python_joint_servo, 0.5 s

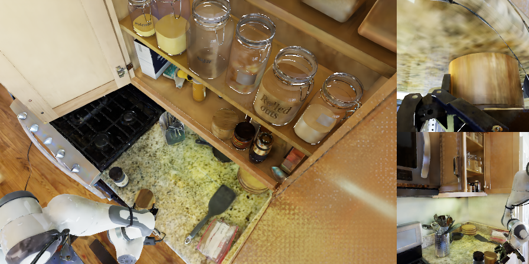R joints 10 30 -21 -141 117 129 -160, 498 -6 27, 55 50 -67, -67 74 0, 89. Camera 463 -385 1361, 34 31 -89, 68 -73 1
arm.servo_j([0.170, 0.515, -0.369, -2.456, 2.045, 2.248, -2.791])
arm.gripper.move(0.089)

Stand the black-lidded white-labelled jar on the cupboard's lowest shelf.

arm.servo_j([0.156, 0.513, -0.377, -2.465, 2.034, 2.232, -2.803])
